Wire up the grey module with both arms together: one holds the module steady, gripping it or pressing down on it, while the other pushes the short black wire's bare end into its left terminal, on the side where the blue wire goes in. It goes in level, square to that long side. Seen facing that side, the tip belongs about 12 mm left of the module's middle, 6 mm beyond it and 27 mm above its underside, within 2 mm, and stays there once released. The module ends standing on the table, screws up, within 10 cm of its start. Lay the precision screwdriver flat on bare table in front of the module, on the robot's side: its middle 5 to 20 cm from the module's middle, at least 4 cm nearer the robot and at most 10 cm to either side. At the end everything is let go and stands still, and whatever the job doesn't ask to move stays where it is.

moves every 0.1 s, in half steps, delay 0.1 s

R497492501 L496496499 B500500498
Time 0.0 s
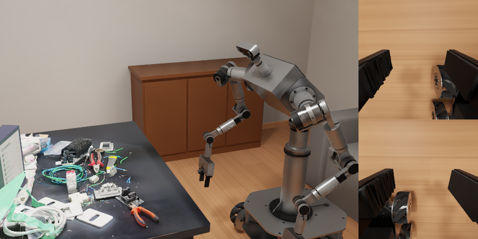C521 R539824819490599497466500594072e603711846 L627824622487599494467501594072e689704643

R494482500 L494490494
R485464505500496500500 L483482494
R480448508501492498500 L476474491499504497500e500500466
R470426513501490498500 L465462492e495504454
R460410515500490500500 L454452492501506498500
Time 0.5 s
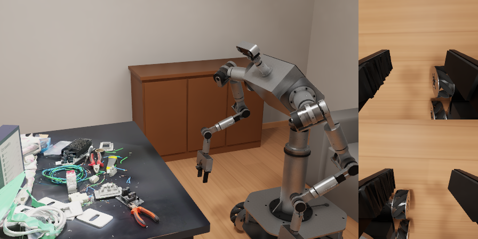C521 R535812821491600496461500592072e602711850 L621818623488599495468501595072e687705640

R455398520500490500500 L442442490501506496500
R454390522501488498500 L431434490499506497500
R452388521503488499500 L422426491501506498500
R449386522503488499500 L421424491501508496500
R450386520500488500500 L415422488501508498500
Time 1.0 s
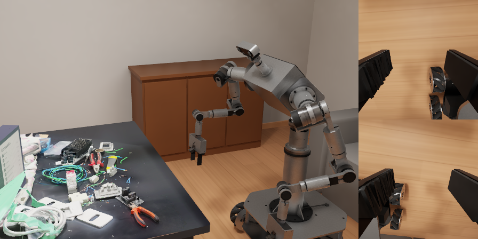C521 R522780828495600497451500587072e588711861 L601798621493600498473500596072e675712632

R449388522502488501500 L417422489500506500500
R449388522503486499500 L417422489500506500500
R448386522500488500500e390490539 L417420489499506497500
R448386522502488501500e386482538 L412420490499506497500
R449386522502486501500 L412420490501506498500
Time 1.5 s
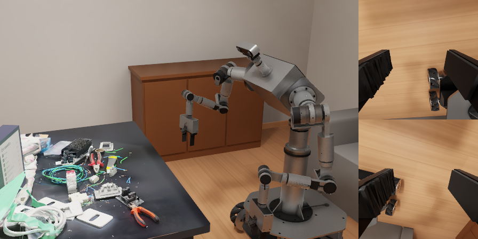C521 R511752834498600498441501581072e565709868 L582780620496600499478500598072e654719626

R446384521502488501500 L415420488500506500500
R448386522502490501500 L417420489500506500500
R446386519501488503500 L418420496501506498500
R450386520502488501500e391424527 L420420503501506498500
R449386522500488500500e401406534 L429422515500508500500
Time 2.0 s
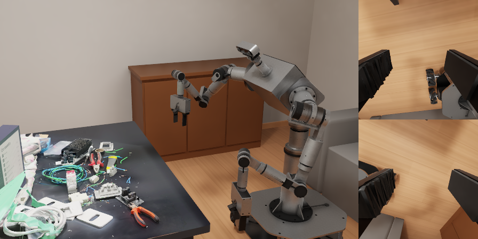C521 R498721839498600498432500574072e535696873 L561759621499600501484499599072e623719624

R451386525502488501500 L434422523498508499500
R453392513502488501500 L441424534498508499500
R456398505503488499500e444372544 L446426544500508500500
R462418482504486499500e494264611 L452428557500508500500
R468434470507484498500 L455428565499508502500
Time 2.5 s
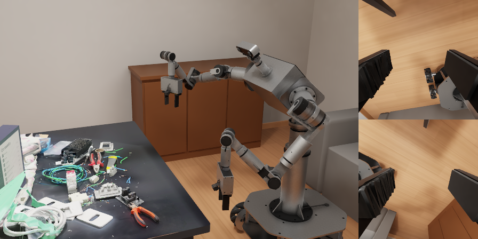C521 R484692837498600497422501562072e516657881 L545737634500600500493500600072e595710632

R484454450510484495500e503254516 L461428573499510502500
R488476428512482496500e468342448 L462430576500510500500
R491496401508478494500 L464430576500510500500
R489502388508476496500 L465430575500508500500
R490506384510476495500 L464430577499508502500
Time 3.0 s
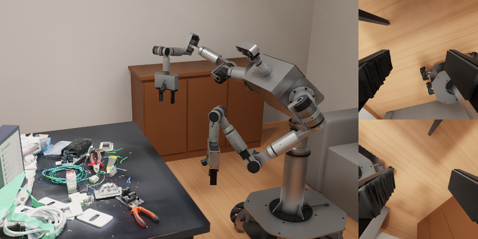C521 R480687816501600502413500549072e512615876 L535720654500600501501499600072e579699646

R492504385508476496500 L465430575499510502500
R490506384508476496500 L465432575500510500500
R489502381507478498500 L466432573500508500500
R490504380507478498500 L468434571500508500500e461426526
R489504381507476498500 L470436566500508500500e464426517
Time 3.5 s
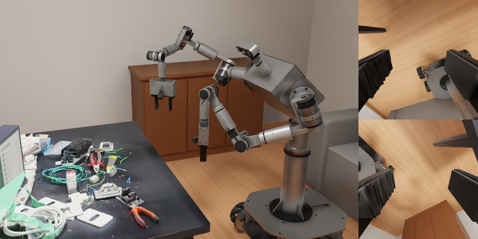C521 R476687782502600507404500529072e501603842 L526702676500600501510499599072e568681659

R487502381507476498500e482514366 L473446552498508499500
R489502381507478498500e491524365 L477454547498506499500
R491504388504480499500 L483464536500504500500
R491502395504480499500 L487470525500504500500e486460497
R493504417504484499500 L491480514e486470486
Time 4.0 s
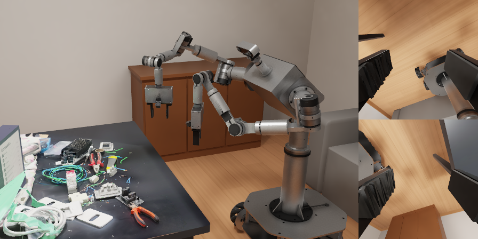C521 R473686751501599511400500508072e499607809 L520691689500600501516499599072e563667664

R498504435504488499500 L494490504
R498502459504492499500 L498496499
R500500477
R501500492 L499500496e495498483
L499502496e495498483
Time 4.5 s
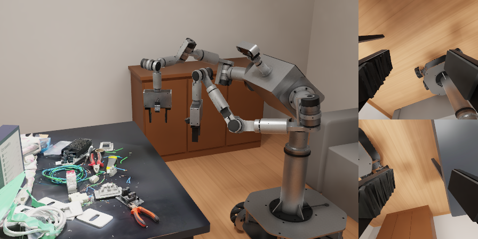C521 R472687739500599513400500502072e503611792 L520689690500600501516499599072e562663663

L499502491
L501500498
hold
hold
B505501500
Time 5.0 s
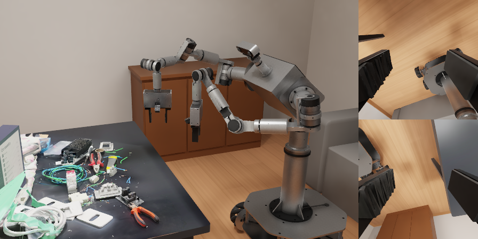C521 R472687739500599513400500502072e502611792 L520689689500600500515500599072e561663661

B510502500
B515503500
B518504500
B518505500
B518505500
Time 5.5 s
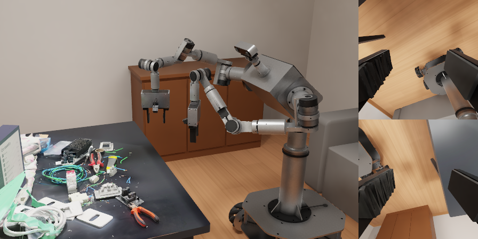C521 R468687737500599513400500502072e499611790 L516689687500600500516500599072e557663659

B518505500
B518505500
B518505500
B518505500
B518505500
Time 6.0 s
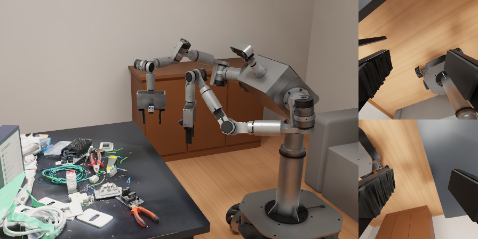C521 R463687734500599513400500502072e494611786 L510689684500600500516500599072e552663656

B518505500
B518505500
B518505500
B518505500
B518505500
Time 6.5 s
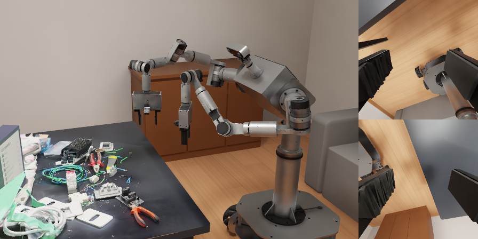C521 R458687731500599513400500502072e488611783 L505689680500600500516500599072e547663652

B518505500
B518505500
B518505500
B518505500
B518505500
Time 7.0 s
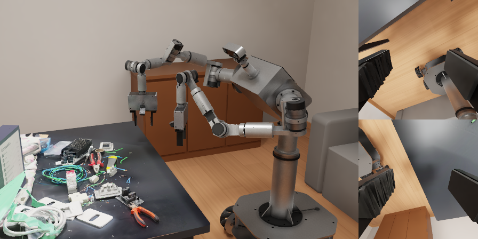C521 R453687728500599513400500502072e484611780 L501689677500600500516500599072e542663649

B518505500
B518505500
B518505500
B518505500
B518505500
